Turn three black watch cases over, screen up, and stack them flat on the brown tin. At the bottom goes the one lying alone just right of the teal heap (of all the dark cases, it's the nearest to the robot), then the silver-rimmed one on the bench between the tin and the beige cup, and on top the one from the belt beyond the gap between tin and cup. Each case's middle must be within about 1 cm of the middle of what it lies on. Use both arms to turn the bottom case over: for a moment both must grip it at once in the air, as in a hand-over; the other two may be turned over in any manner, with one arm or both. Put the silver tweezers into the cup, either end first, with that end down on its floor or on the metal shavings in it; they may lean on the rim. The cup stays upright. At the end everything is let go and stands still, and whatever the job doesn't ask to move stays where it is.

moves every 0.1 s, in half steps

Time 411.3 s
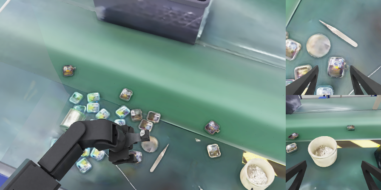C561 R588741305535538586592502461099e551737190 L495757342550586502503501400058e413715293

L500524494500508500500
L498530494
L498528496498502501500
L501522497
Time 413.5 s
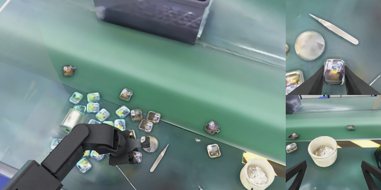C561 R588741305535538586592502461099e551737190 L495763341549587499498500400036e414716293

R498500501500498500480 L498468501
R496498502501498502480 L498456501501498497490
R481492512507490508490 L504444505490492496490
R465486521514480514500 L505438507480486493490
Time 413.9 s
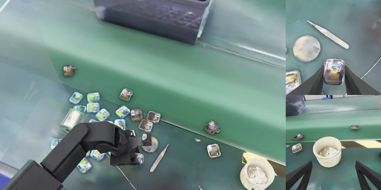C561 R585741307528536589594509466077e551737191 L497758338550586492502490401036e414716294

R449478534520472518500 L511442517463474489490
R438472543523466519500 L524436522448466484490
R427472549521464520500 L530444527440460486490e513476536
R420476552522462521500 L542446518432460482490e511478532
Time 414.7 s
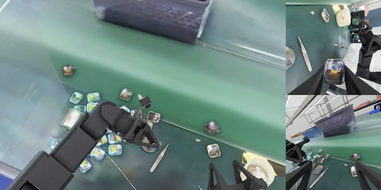C561 R553725326472499596587541526077e558737205 L511737341581545463533412465036e421715298

R417484556519462525500 L534446514438464486490
R415486556519462525500 L535436512436464481490
R413488557519464525500 L542430509434462477490
R407492558517464526500 L540436503435462479490e527532470
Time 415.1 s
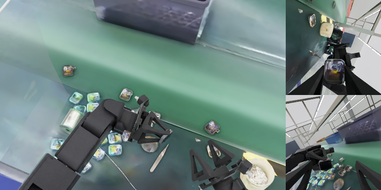C561 R537718336449477583569546556077e562735220 L519727344594519472525406523036e426718296

R419504550510472520500 L528450499445466481490e528536463
R434514544506480515500 L519458499455472484490
R452518530501490508500 L513462499471482486490
R457524526494496502500 L504474498490494491490
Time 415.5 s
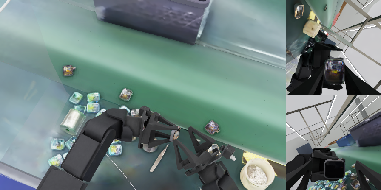C561 R527719343443467575559548565077e561732233 L524722344599505485512416553036e432724290

R465514514 L494480502498496494490e521514483
R470510512e505492517 L491486506e521514483
R480504508e510492513 L499484498500498494490
R487504501 L495488498
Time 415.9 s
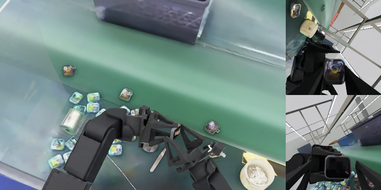C561 R521720345442467575557548566077e560731235 L524721345599503487510416554036e435726288

R502504499 L493492499
R502504499 L494494500
R502504499 L494498500
R502504499 L494498502
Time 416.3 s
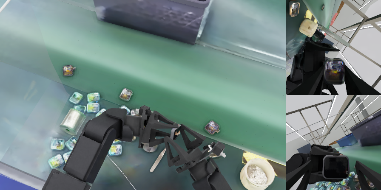C561 R521719345442467575557549566077e560731235 L524721344599503487510416554036e435726288

R500504500 L494498502
R500504500 L497498503
R502504499
hold
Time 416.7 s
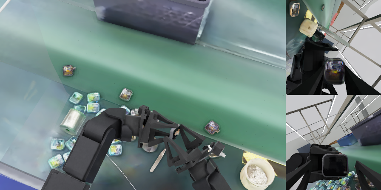C561 R521720345442467575557549566077e560731235 L524720344599503487510416553036e435726287

hold
hold
hold
hold
R505498502500500500460
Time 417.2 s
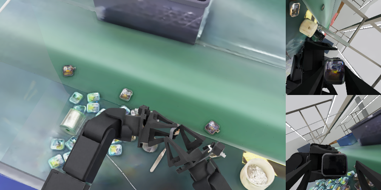C561 R521720345442467575557549566071e560731235 L524720344599503487510416553036e435726287

R509496505500500500460
R508496503501500497468
R503498503500500500488
R505498502500500500490
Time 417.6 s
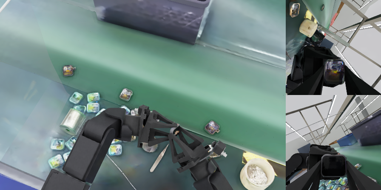C561 R522720345442467574557549566042e560731236 L524720345599503487510416553036e435726287

R505498502500500500490
R505498502502500499490
R505498502
R503500503
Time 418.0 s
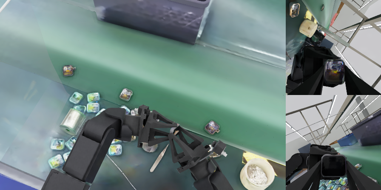C561 R522720345442467574556549566042e561730236 L524720345599503487509416553036e435726287

hold
R504498500
R504498500
hold
L500502500500500500523
L498502501500500500523
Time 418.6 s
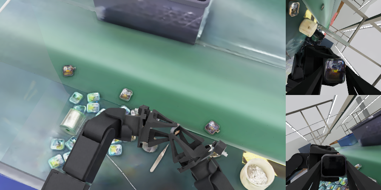C561 R523719345441467574557548567042e561730236 L524720344599503487509416553047e435726287

L493502505500500500517
R491502499 L489504509
R488508498495498493490 L463508526501490502500
R488512498492496486490 L440508539501482502500
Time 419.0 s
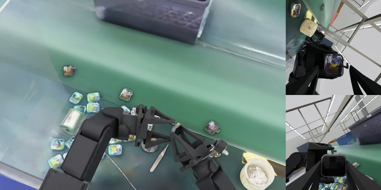C561 R523721346440471575558548565042e563730236 L520720346599502488508416554056e433726287

R488524492487488464490e539488499 L405500558500470500500e471512471
R487540488480482441490e558478504 L379500564500462500500e469514461
R491546489479478428490 L379494564501456502500
R485536491481476432490 L388488559503458501500
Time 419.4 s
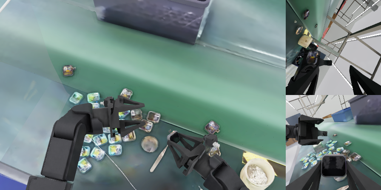C561 R522733345428512568568534565042e571726238 L499720359599503514494417555056e428728282

R477538492481476432490 L417484540504468500500
R479544491481476432490 L443492525503476501500
R478550494479476433490 L474494511502488499500
R476554499476476432490 L490498502
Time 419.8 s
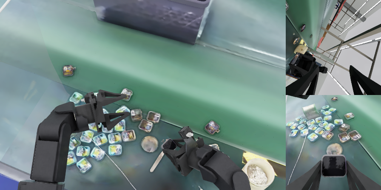C561 R520745343437559550568510573042e575719247 L490718364596503528488416552056e426729279

R469548504479480444490
R461546511484482455490
R448534510490488476490
R453522513495494493490
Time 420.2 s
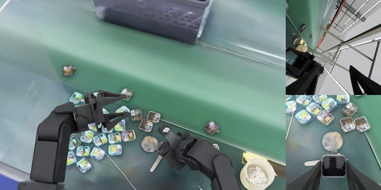C561 R516753345452579539563499578042e573714257 L489718364596503528487416552056e426729279

R471516508
R479514506 Le510504498
R478504505 Le510504498
R475498502
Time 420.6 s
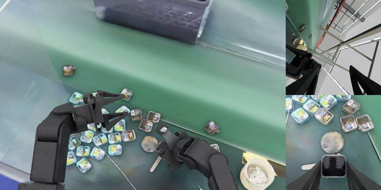C561 R516756346453579538563500577042e572713258 L489718364596502529486416552056e427729278

R477494501 L504500498
R479494502
R478494500
R483496500
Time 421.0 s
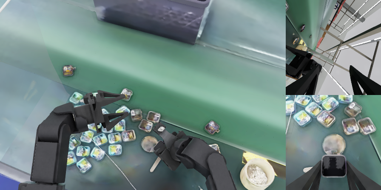C561 R514755346452579538562500578042e571713259 L489718364596502528487416552056e427729278

R491498499
hold
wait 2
R490506508
R481510516
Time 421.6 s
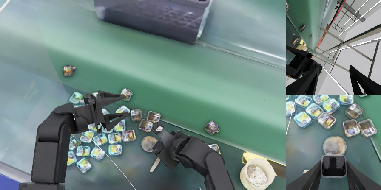C561 R512756347452579538562500578042e569712260 L489718364596503528487416552056e427729278

R469520525
R467526531
R479528524
R491526515
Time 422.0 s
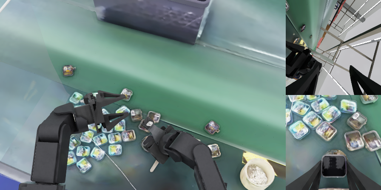C561 R506759352451578538561500579042e564709266 L489718364596503528487416552056e427729278

R502518506
R504510500
hold
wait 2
R500506500
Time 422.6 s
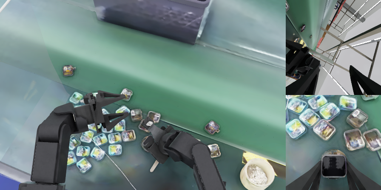C561 R506761353452579538562500578042e563709267 L489718364596503528487416552056e427729278

R500510500
R500510500500500500516
R500504500500500500516
R500500500500500500512
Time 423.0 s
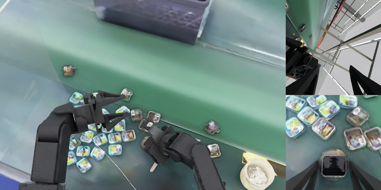C561 R506762353452579538562500578055e563709267 L489718364596503528487416552056e427729278

R498496501
R498482501
R498466501e514492503
R499452503503502503500e521492498
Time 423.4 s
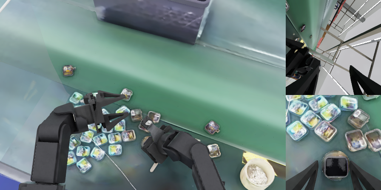C561 R504759353452579537563502578056e563709267 L489718364596503528487416552056e427729278

R512450502503502497500
R557464496497518497509
R593472494494532496509
R619484486493540499505
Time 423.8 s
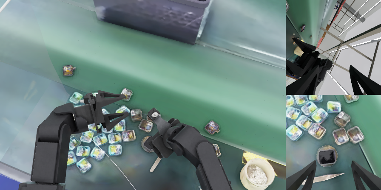C561 R514751354462583541573500568063e568709265 L489718364596503528487416552056e427729278

R623502473489540500500
R626508470488542498500
R628502476490544496500
R624506475490542496500
